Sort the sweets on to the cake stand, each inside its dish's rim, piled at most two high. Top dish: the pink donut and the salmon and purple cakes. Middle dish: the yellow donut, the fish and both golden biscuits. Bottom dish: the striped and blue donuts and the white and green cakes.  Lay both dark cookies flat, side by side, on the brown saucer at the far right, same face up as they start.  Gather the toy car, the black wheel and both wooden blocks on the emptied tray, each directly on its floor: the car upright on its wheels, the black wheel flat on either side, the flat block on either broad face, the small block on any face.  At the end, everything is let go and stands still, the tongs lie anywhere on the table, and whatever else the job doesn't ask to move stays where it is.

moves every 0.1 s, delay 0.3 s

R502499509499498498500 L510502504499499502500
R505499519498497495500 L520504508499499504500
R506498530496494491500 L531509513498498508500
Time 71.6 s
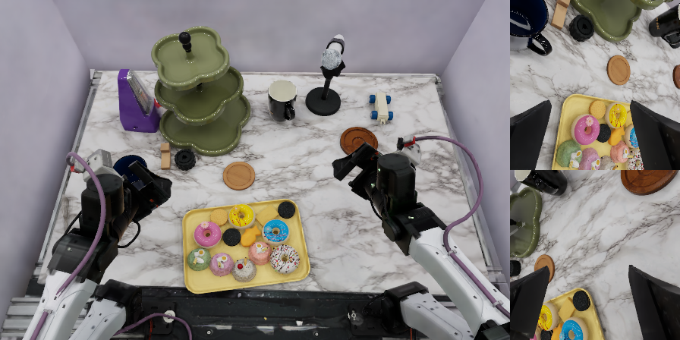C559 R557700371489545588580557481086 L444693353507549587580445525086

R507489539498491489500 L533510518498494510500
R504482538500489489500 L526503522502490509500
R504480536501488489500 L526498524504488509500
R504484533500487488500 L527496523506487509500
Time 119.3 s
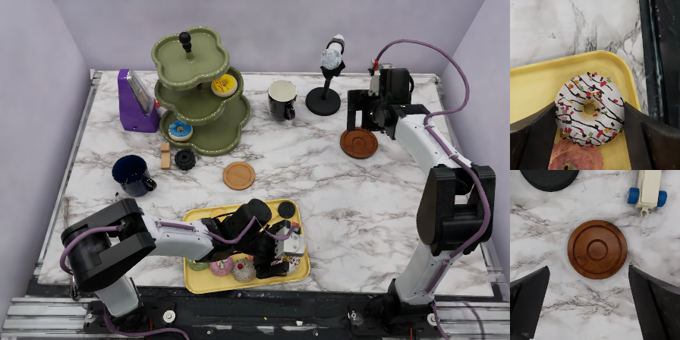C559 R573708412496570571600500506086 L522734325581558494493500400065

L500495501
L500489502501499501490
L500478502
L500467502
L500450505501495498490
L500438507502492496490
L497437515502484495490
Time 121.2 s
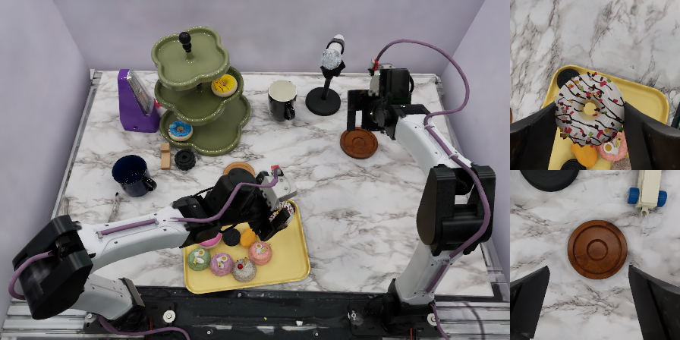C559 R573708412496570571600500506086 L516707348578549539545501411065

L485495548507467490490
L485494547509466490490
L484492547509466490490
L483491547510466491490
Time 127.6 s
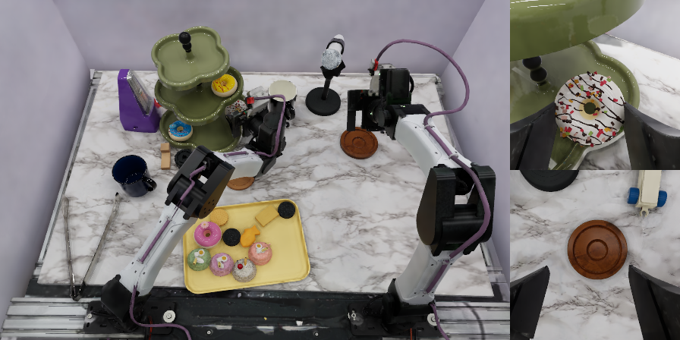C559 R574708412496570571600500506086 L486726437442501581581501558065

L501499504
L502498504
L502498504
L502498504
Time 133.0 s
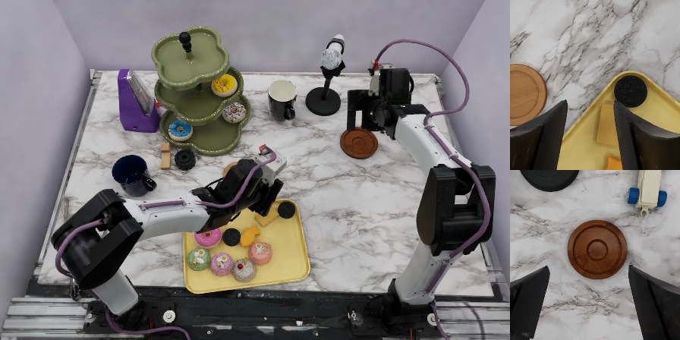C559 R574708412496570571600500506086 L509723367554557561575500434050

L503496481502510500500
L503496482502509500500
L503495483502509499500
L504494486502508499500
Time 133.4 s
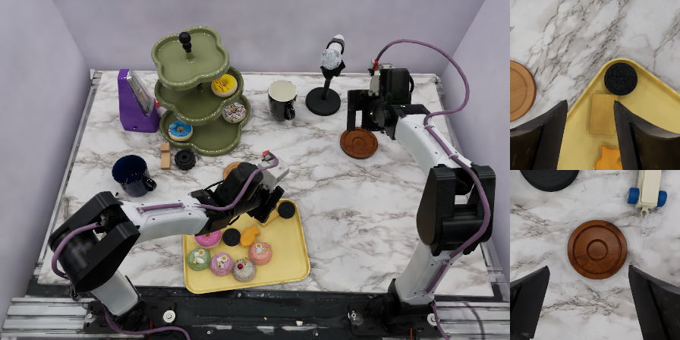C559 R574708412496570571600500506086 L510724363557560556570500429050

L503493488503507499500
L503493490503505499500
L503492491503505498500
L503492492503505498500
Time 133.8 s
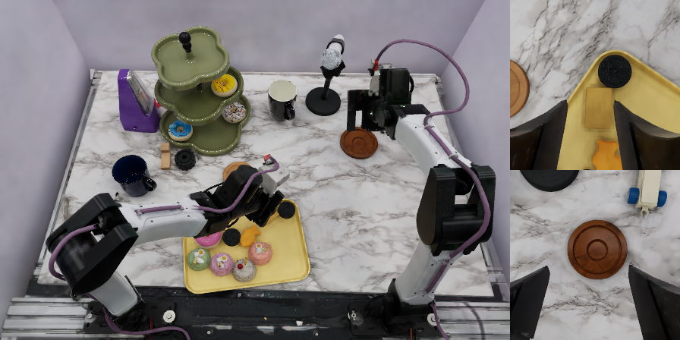C559 R574708412496570571600500506086 L510725361559561553567500426050

L502492493503504498500
L503492494503504498500
L504494497503503498500
L503497500
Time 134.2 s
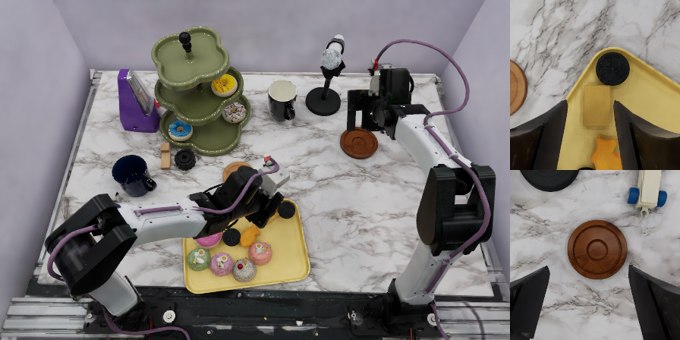C559 R574708412496570571600500506086 L509725359559561552566500425050

L502499501
L502498502
L502498502
L501499502
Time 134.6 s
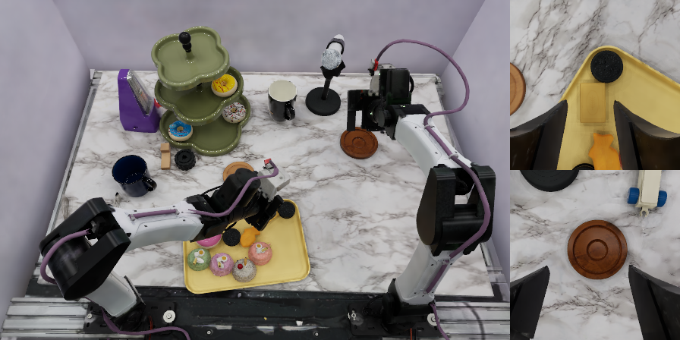C559 R574708412496570571600500506086 L510723358561560552564501423050

hold
hold
hold
hold
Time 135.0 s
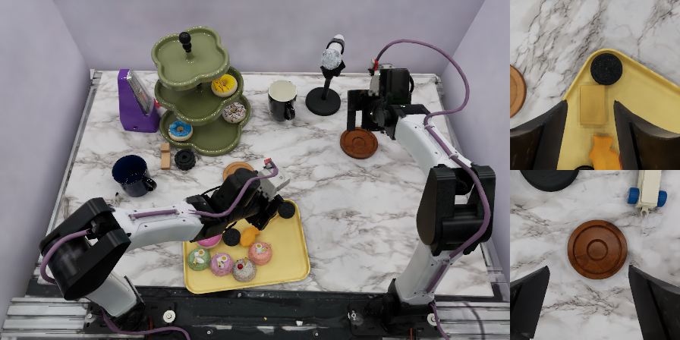C559 R574708412496570571600500506086 L510723358562558552564501423050

L500508499
L501515499
L501521499
L501526499
L501519499
L502515500
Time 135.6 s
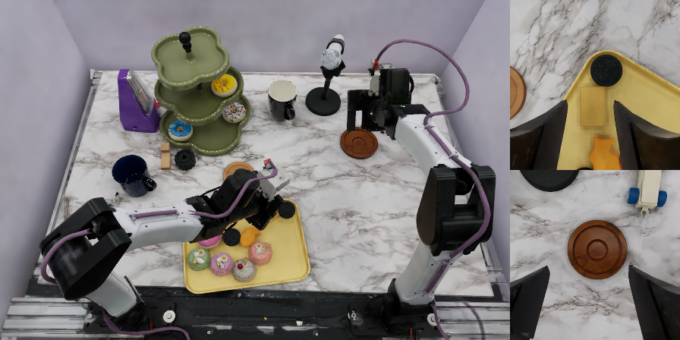C559 R574708412496570571600500506086 L511724358563558552564501423050

L503511501
L502513501
L500513499
L500513499
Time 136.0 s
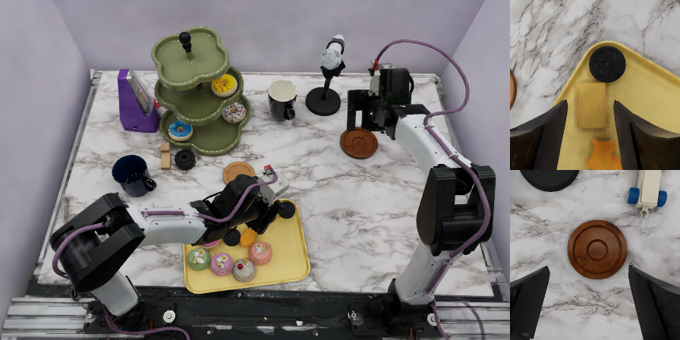C559 R574708412496570571600500506086 L510729358562559552563501423050

L501511500
L501512500
L500513499
L500513499
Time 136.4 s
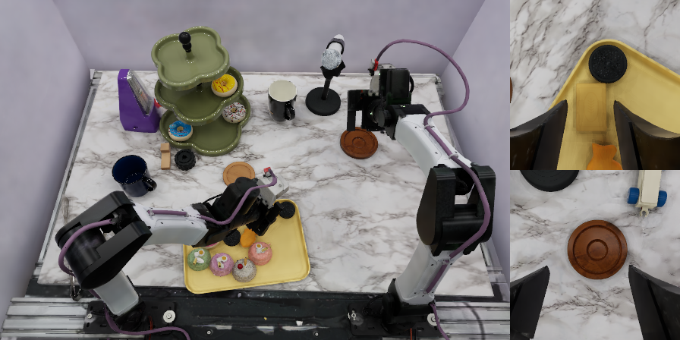C559 R574708412496570571600500506086 L511731358563558552563501423050

L500510499
L500508499
L500506499
L500506499
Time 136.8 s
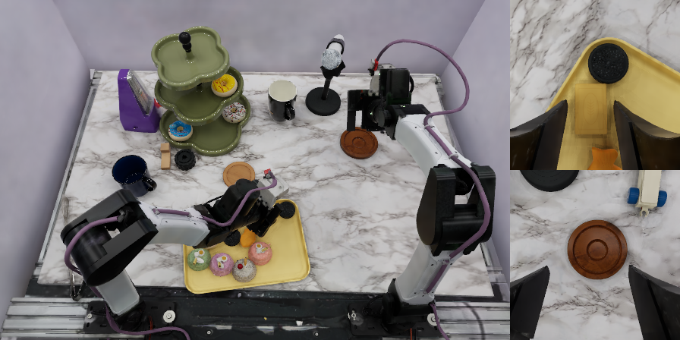C559 R574708412496570571600500506086 L511734358563558552563501423050

L499506498
L499506498
L499504499
L499502500
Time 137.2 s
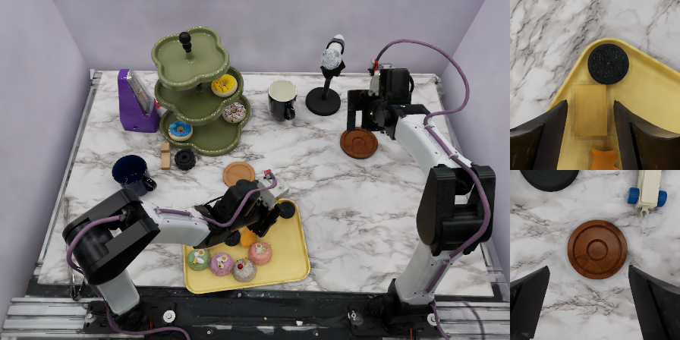C559 R574708412496570571600500506086 L511734358563558552563501423050

hold
hold
hold
L500500500499500500460
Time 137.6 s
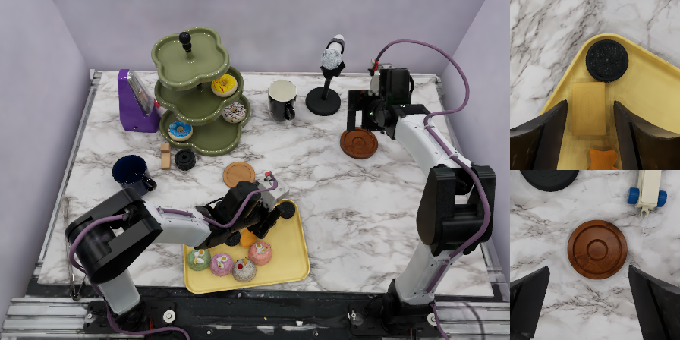C559 R574708412496570571600500506086 L511735358563559551563501422050

L500500500499500500460
L500500500499500500460
L500500500499500500466
L500500500500500500466
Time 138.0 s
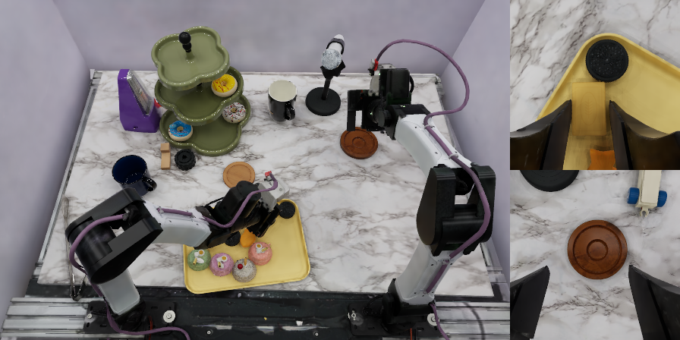C559 R574708412496570571600500506086 L511735358563559551563501422038

L500500501500500500466
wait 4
L499495501
L498490502
L498482502
L498475502
L499459501501498499490
L501445503502497498490
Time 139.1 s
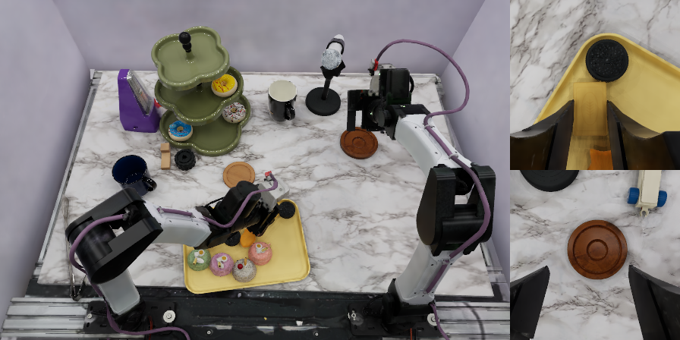C559 R574708412496570571600500506086 L511735357562559551563501422035

L497433508504490496490
L490428512505483494490
L480437516506477494490
L474447519506475495490
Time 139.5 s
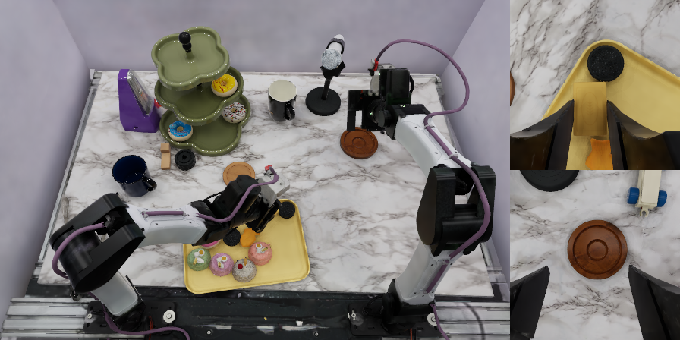C559 R574708412496570571600500506086 L511723358562558553564500424035

L469458523507473496490
L467463527508472496490
L464465531510471495490
L463464534511471494490
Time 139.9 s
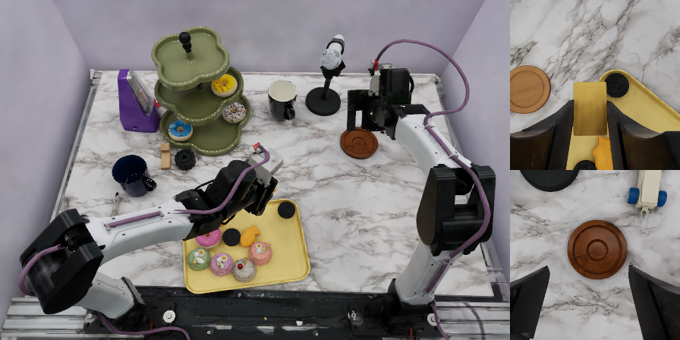C559 R574708412496570571600500506086 L507708363555551566577500436035

L461463537513470494490
L462461538514470494490
L463461538516471494490
L463461539517471493490
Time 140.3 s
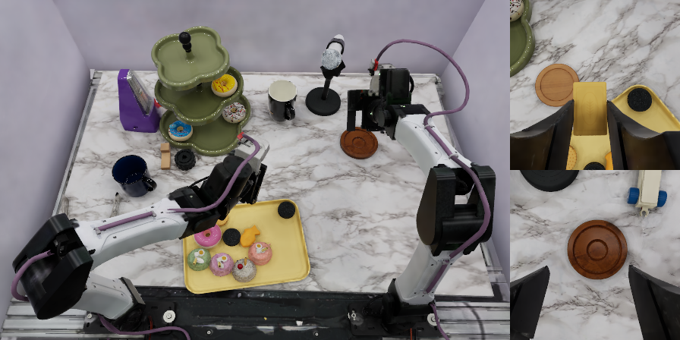C559 R574708412496570571600500506086 L497703371536545582591502458035

L462465540517470494490
L461469540516470495490
L460472541516471497490
L459473540516472497490
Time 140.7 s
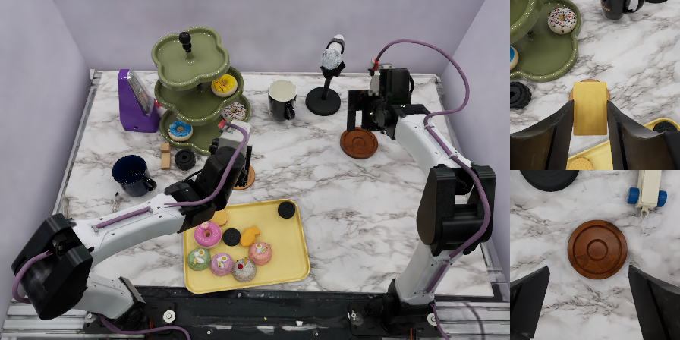C559 R574708412496570571600500506086 L489697379518536592598503479035

L468474531514478497490
L471475527513481498490
L474476523512484499490
L475478523511485500490
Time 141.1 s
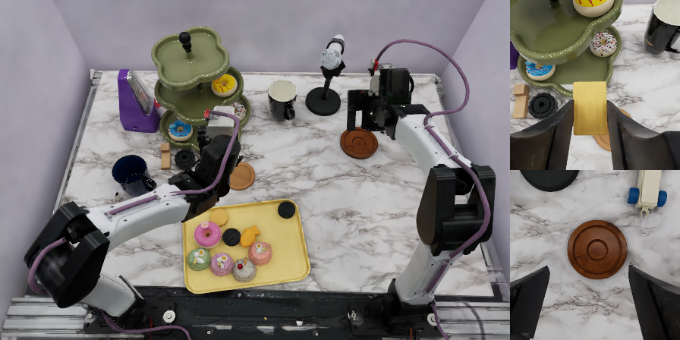C559 R574708412496570571600500506086 L477695392492525596600503508035

L476481521509486501490
L482482515507490501490
L485483513506492501490
L487484511506493500490
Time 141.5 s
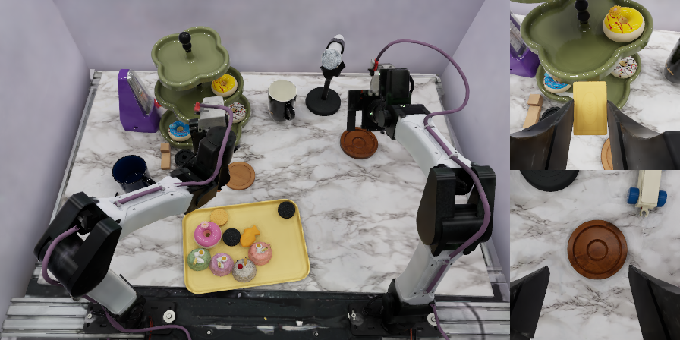C559 R574708412496570571600500506086 L472693397481519596598501519035

L487486511505493501490
L487488510505493501490
L488488510504494501490
L488487510505494501490
